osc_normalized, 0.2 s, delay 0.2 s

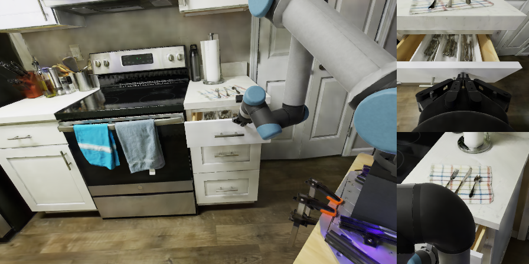R 576 -121 -78, 51 -49 -71, -69 -73 1, 1. Camera 55 609 333, 69 -57 -45, -67 -74 -8

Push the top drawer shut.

[0.162, -0.156, 0.001, 0.000, 0.000, 0.000, 1.00]
